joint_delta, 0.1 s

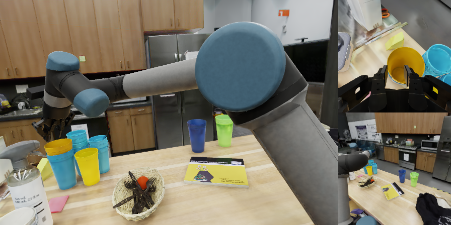R joints -134 -56 64 -134 -93 -2, 510 691 226, 45 38 -81, 71 -70 7, 30. Camera -202 454 433, 94 -24 -25, -27 -96 -8

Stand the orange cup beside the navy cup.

R510546468486501499499
